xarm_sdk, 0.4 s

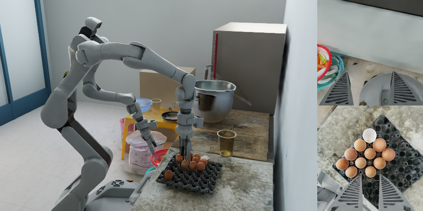R 528 -303 116, 0 -1 -100, 46 -89 1, 45. L 332 204 -129, 41 -4 -91, -1 -100 4, 119. Base. Camera 491 -1719 904, -6 94 -34, 100 7 0
right.set_servo_cartesian([527.8, -303.0, 116.3, 179.5, 0.2, 27.4])
right.set_gripper_position(320)
left.set_servo_cartesian([331.6, 203.8, -129.2, 177.8, -24.2, 0.2])
left.set_gripper_position(842)
base.move(0.0, 0.0, 0.0)

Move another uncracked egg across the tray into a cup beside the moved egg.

right.set_servo_cartesian([527.9, -300.7, 114.8, 179.6, 0.1, 27.4])
right.set_gripper_position(332)
left.set_servo_cartesian([331.6, 203.9, -129.3, 177.8, -24.3, 0.2])
